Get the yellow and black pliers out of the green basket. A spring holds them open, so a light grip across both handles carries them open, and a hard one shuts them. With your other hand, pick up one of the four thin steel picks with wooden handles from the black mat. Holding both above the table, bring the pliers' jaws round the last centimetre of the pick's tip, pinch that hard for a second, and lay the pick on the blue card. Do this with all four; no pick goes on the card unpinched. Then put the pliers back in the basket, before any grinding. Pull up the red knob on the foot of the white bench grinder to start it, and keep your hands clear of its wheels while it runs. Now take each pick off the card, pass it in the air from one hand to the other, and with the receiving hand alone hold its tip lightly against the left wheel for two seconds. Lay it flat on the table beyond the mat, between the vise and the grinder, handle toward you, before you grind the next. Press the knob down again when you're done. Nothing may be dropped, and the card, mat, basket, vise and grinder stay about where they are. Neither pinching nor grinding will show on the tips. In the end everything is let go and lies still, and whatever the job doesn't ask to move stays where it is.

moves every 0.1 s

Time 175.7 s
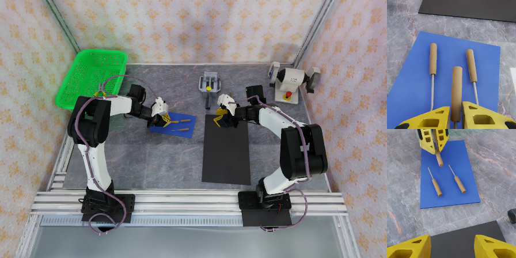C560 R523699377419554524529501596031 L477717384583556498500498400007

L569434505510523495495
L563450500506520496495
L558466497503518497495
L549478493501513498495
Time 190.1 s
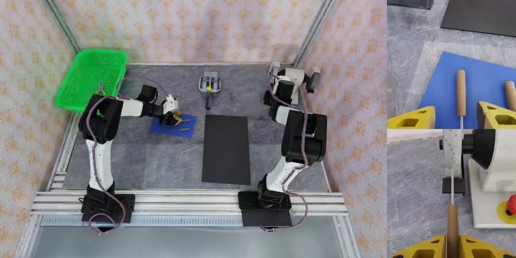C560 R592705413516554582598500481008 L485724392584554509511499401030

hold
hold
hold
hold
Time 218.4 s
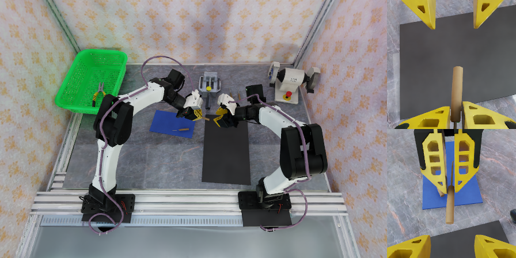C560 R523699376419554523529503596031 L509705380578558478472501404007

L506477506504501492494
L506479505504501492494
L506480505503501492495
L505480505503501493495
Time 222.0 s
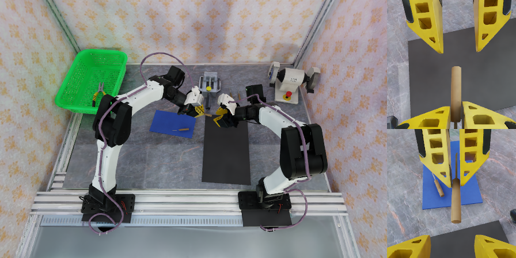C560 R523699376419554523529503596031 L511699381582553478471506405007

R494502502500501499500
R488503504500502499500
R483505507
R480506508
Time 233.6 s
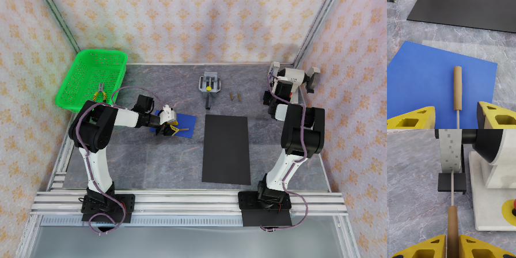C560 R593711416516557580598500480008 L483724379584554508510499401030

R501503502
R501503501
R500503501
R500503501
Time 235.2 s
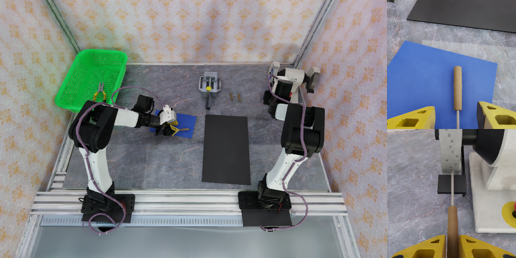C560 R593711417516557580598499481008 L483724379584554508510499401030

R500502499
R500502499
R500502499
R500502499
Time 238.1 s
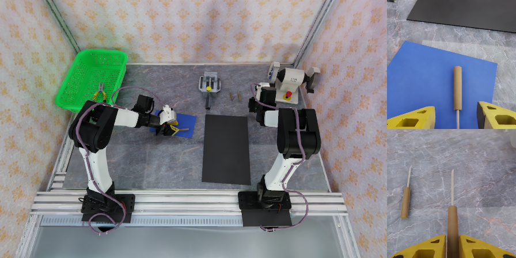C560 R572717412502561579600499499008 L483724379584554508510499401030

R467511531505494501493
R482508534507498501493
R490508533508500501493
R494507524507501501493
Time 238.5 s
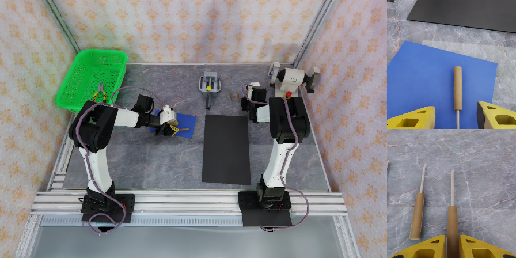C560 R567727420498561579600499503008 L483724379584554508510499401030

R494505516507501501493
R494500510506501501493
R494496509507501501493
R494496506505501501493
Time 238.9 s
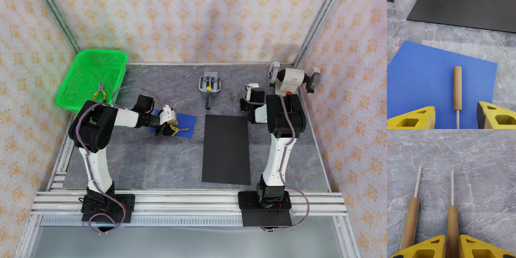C560 R567730423498558581600499502008 L483724379584554508510499401030

R495496503503501501493
R495496501
R494496500
R495496500501501501514
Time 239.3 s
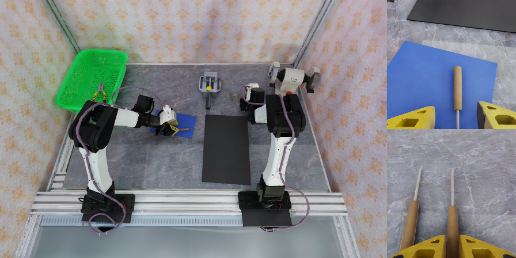C560 R567730424498557582600499503008 L483724379584554508510499401030

R495496500501501501510
R496496501501501500508
R497497500
R500497500
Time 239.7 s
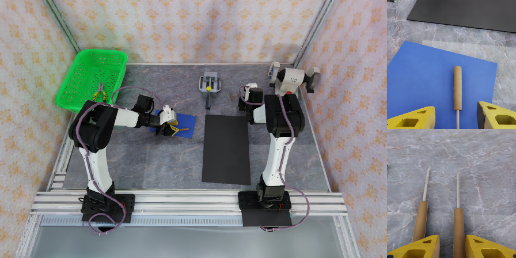C560 R565730424498557582600500503018 L483724379584554508510499401030

R502497501
R502489496
R502482492
R496465477501495500500
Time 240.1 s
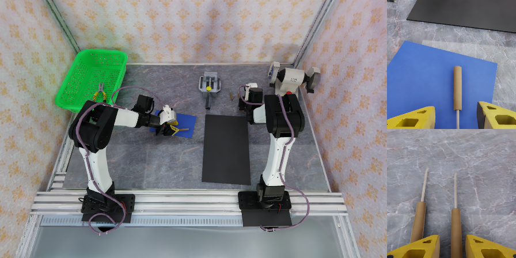C560 R565729423499557582600499502018 L483724379584554508510499401030

R490449463501490500500
R474448448500476501504
R459457440500463501500
R448476431496454500506
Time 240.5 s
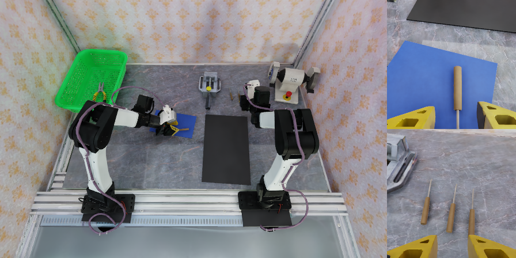C560 R559710411483552584598500520022 L483724379584554508510499401030

R442488425494449499500
R440488423494446499506
R439484420495445499500
R440485421495445500505
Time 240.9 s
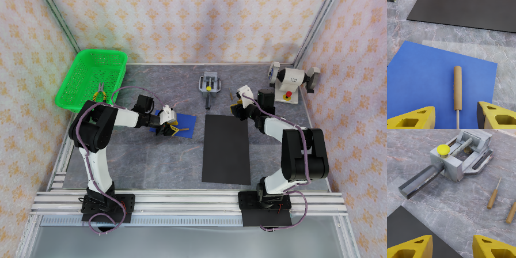C560 R544703394449554567579498561029 L483724379584554508510499401030

R441486421495446501500
R445489440495451502500
R451489457497456503500
R463491472498466503500
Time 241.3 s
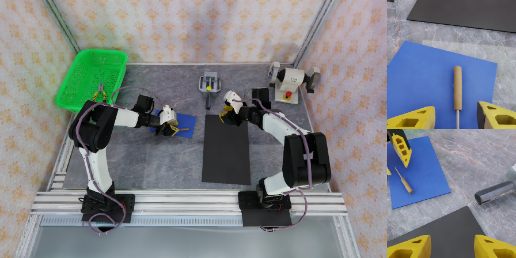C560 R528698382427555540547498588031 L483724379584554508510499401030

R473500478496474503500
R485504478494483503500
R491502481495489503500
R494499483495492504500
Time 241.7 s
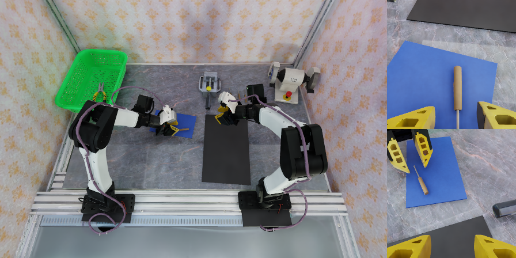C560 R525700381423556530535498594031 L483724379584554508510499401030

R494498485496493504500
R494498485496493504500
R495498486496494504500
R495498488496495503500
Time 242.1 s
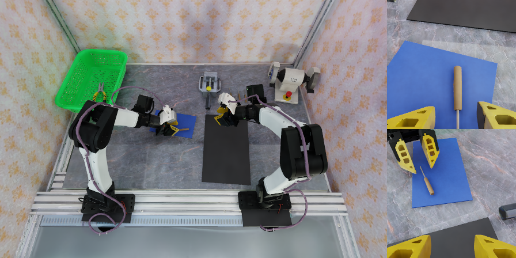C560 R524699379421555527532500595031 L483724379584554508510499401030

R497498491497496502500
R498499494498498501500
R499500497
hold
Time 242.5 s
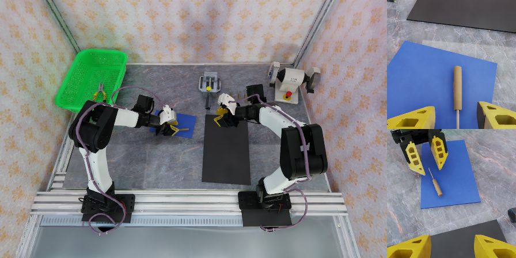C560 R523699377419554523530503596031 L483724379584554508510499401030

hold
hold
hold
hold
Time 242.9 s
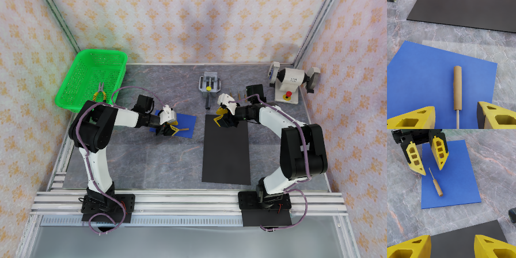C560 R523699377419554523529503596031 L483724379584554508510499401030

hold
hold
hold
hold
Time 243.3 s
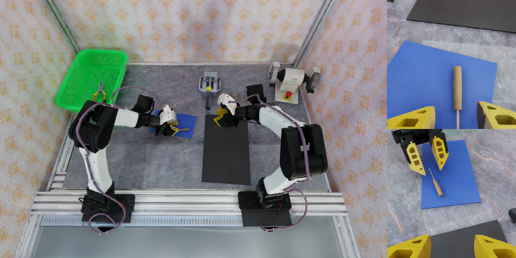C560 R523699377419554523529503596031 L483724379584554508510499401030

hold
hold
hold
hold
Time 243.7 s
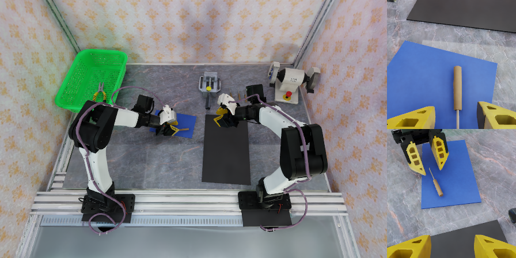C560 R523699377419554523529503596031 L483724379584554508510499401030

hold
hold
hold
hold
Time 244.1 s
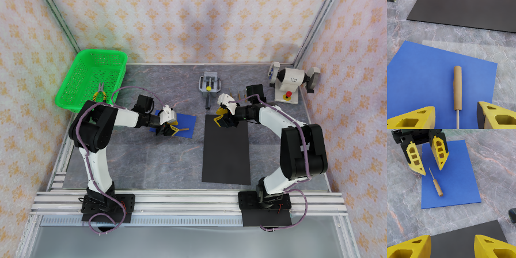C560 R523699377419554523529503596031 L483724379584554508510499401030

hold
hold
hold
hold
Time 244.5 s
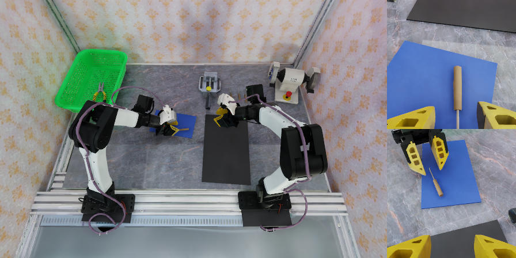C560 R523699377419554523529503596031 L483724379584554508510499401030

hold
hold
hold
hold
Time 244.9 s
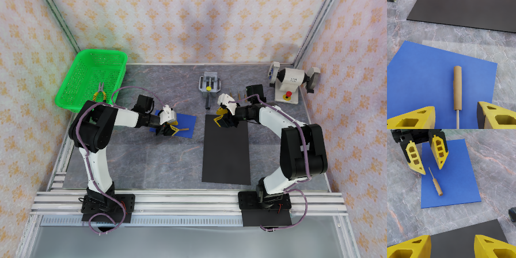C560 R523699377420555523530503595031 L483724379584554508510499401030

hold
hold
hold
hold
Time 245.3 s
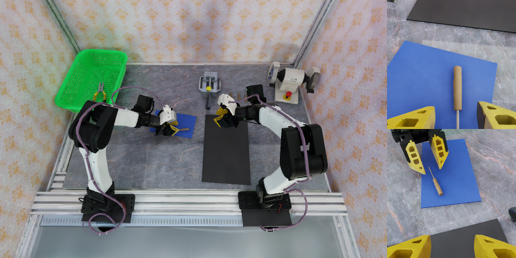C560 R523699377420555523530503595031 L483724379584554508510499401030

hold
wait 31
L505501499
L509503499
L511507500
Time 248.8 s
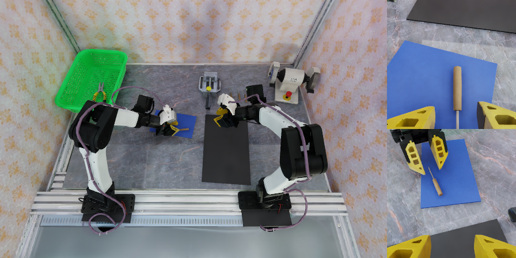C560 R523699377420555524530503595031 L483724378584554508511498401030

L513510501
L510512502
L507512504
L503510504503498500500
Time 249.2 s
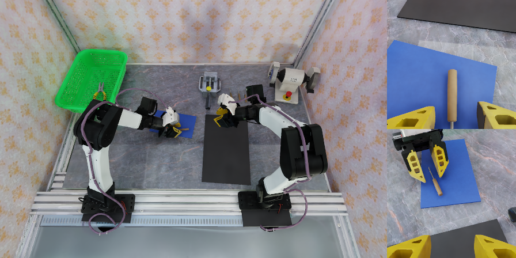C560 R523699377420555524530502595031 L485727378584554507510497401030

L501510503503499501500
L501507502
L501505503
L501503503
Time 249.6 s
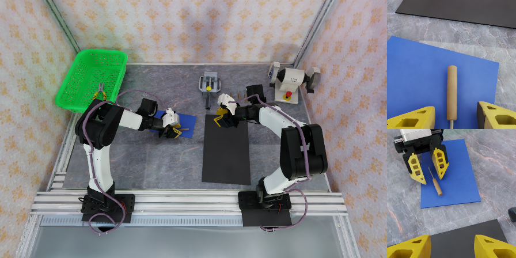C560 R523699377420555524530502595031 L485728378584554507510497401030

L501503503
L501503503
L501503503
L501503502
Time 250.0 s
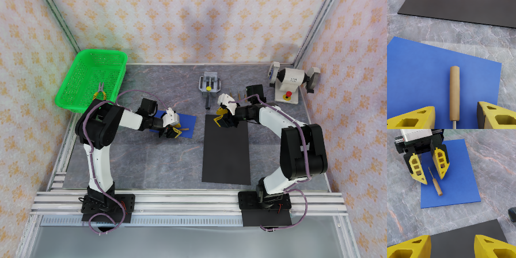C560 R523699377420555524530502595031 L485729378584554508510498401030

L501503501
L501502500
hold
hold
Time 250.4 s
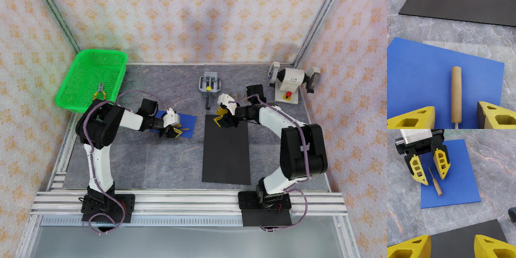C560 R523699377420555524530502595031 L486729379584554509510500401030

hold
hold
hold
hold
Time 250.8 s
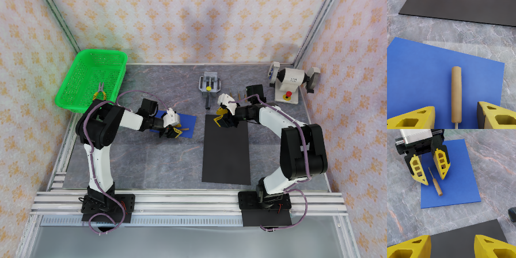C560 R523699377420555524530502595031 L486729379584554509510500401030

hold
hold
hold
hold
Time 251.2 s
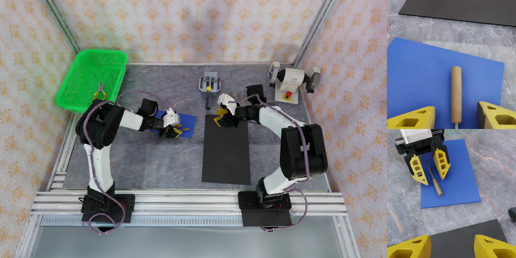C560 R523699377420555524530502595031 L486729379584554509510500401030

hold
hold
L500501500499500500470
L500501500499500500470
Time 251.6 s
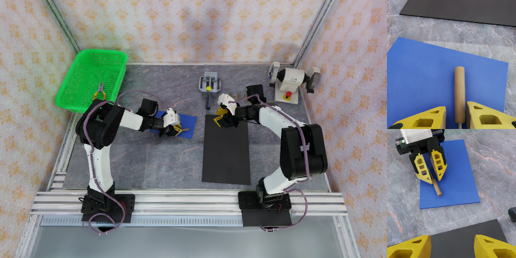C560 R523699377420555524530502595031 L486729379584554509510500401010

L500501499499500500488
L499501499499500500495
L499501499499500500495
L499501499499500500495
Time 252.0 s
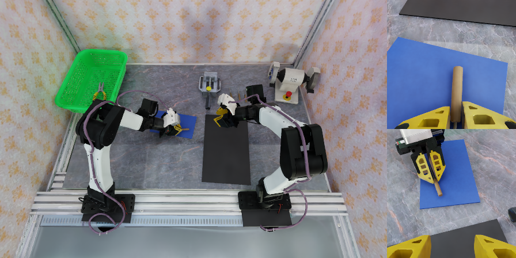C560 R523699377420555524530502595031 L486729379584554509510500401007

L499494499500500499495
L499487499502500499495
L501467500501502499495
L503448501500505499495
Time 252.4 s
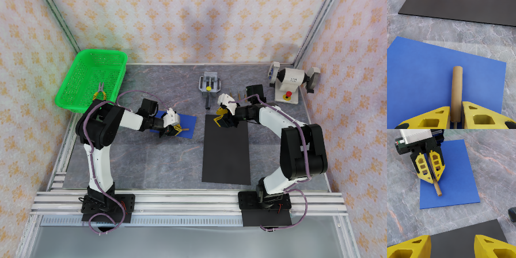C560 R523699377420555524530502595031 L486729378583555507510498401007

L515430508503513499495
L528415519508522497495
L540417518509528495495
L544431505505532496495
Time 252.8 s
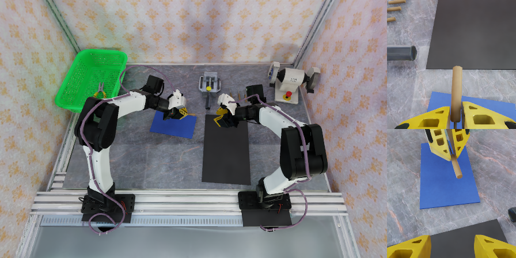C560 R523699377420555524530502595031 L495706388584555499493509401007

L543465486498526498495
L540485473494520500495
L529491470494513499495
L524485481497509497495
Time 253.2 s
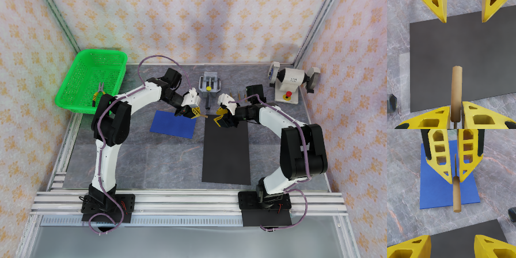C560 R523699377420555524530502595031 L508704382580557481474504404007

L513480494500505495495
L507479501501502494495
L504480502501502494495
L503481501501502494495
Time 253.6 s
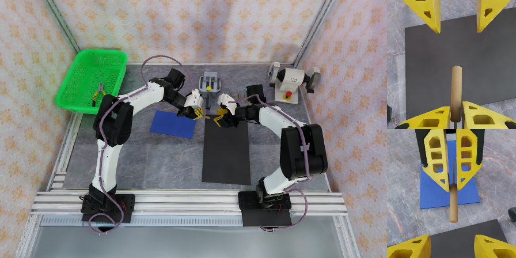C560 R523699377420555524530502595031 L510704381579557480472504404007

L503481501501502494495
L503481501501502494495
L503482502502502495495
L502485502502501496495
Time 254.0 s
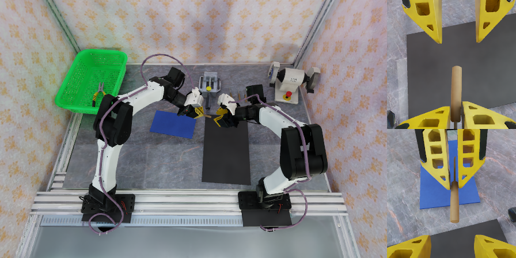C560 R523699377420555524530502595031 L510702381581555479472504404007

L501490501
L499494500
L499495500
L499496500
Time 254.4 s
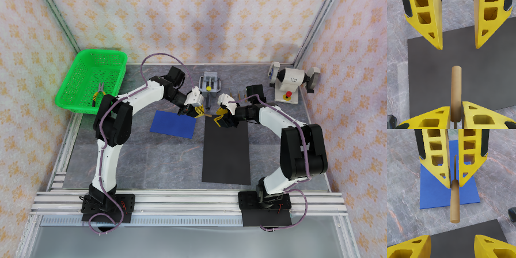C560 R523699377420555524530502595031 L511701381582554478471505405007

L500496500
L500496500
L500496500
L499496500
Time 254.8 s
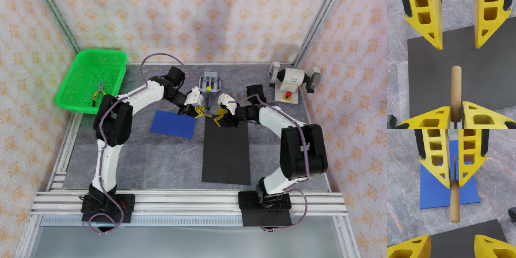C560 R523699377420555524530502595031 L511701381582554478471505405007

L499497500
L499497500
L500497500
L500498500
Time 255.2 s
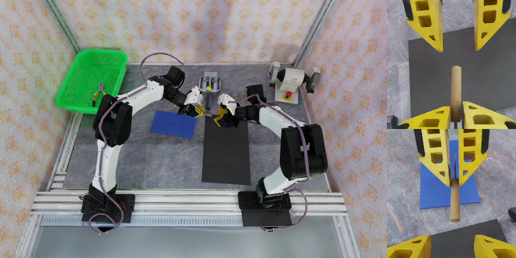C560 R523699377420555524530502595031 L511700381582553478471506405007

hold
hold
hold
hold
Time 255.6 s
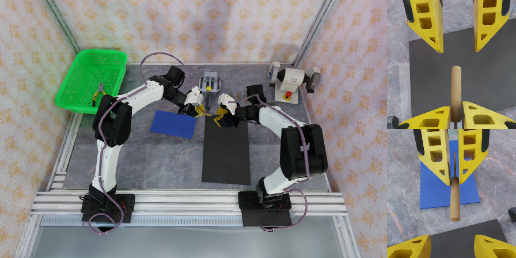C560 R523699377420555524530502595031 L511699381582553478471506405007

hold
hold
hold
hold
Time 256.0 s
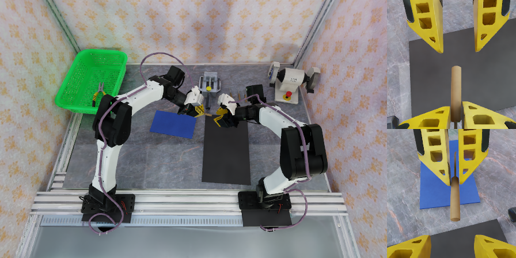C560 R523699377420555524530502595031 L511699381582553478471506405007

hold
hold
hold
hold
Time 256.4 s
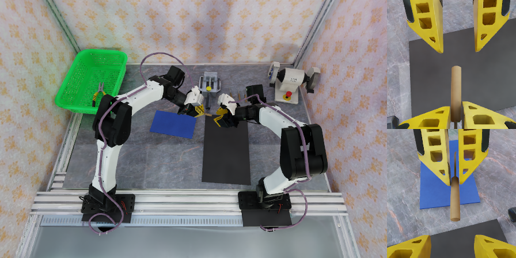C560 R523699377420555524530502595031 L511699381582553478471506405007

hold
hold
hold
hold
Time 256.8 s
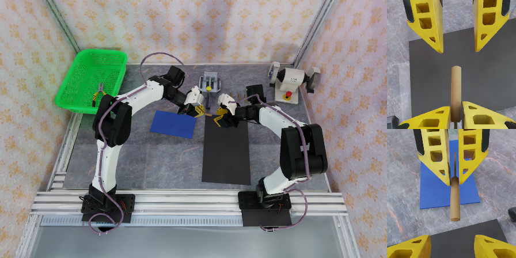C560 R523699377420555524530502595031 L511699381582553478471506405007

hold
hold
hold
hold
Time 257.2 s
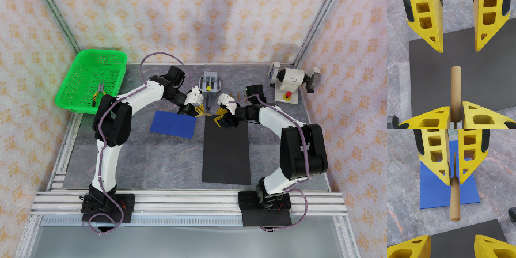C560 R523699377420555524530502595031 L511699381582553479471506405007

R494501502
R487502504
R482503506500501500500
R481505510
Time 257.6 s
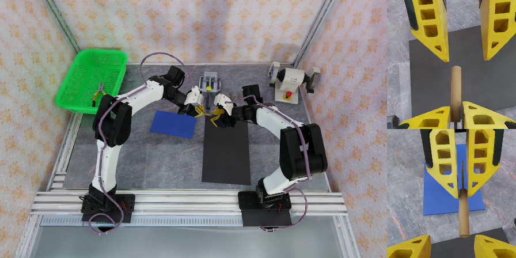C560 R519698376419554522528502596031 L511699382582554479471506405006

R484508512499504499500
R486510513499504499500
R492510512498504499500
R497508511499503499500
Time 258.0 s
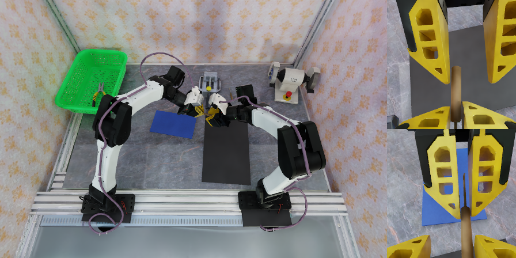C560 R515699377419554523529502596031 L511699381582554479471506405006

R500507510
R500507509
R500507508
R500507508
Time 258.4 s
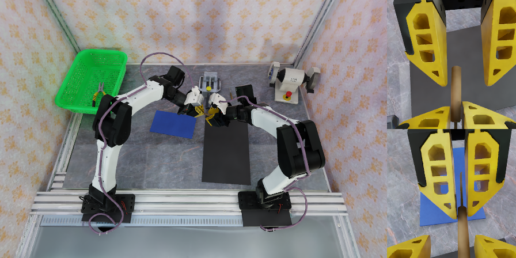C560 R515700378420554524530503595031 L511699381582554479471506405006

R500505506
R500501505
R500497504
R499497503
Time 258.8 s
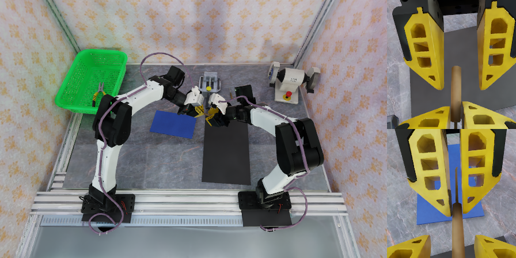C560 R515701379420555524531503595031 L511700381582554479471506405006

R499497502
R500499501
hold
R500500500499500500469
